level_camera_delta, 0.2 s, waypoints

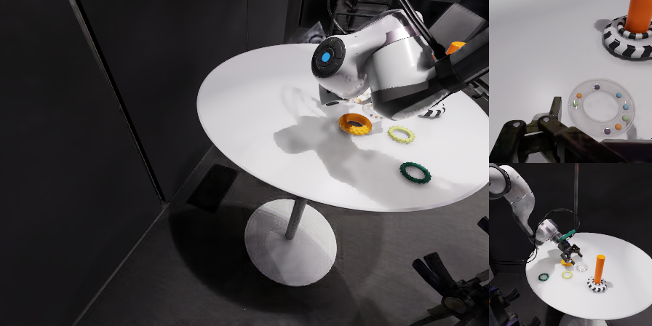R 384 360 592, 69 53 50, 57 4 -82, 88. Camera 415, 1 73 69, 100 -1 0

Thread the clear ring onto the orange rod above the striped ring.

R499517501496503498499
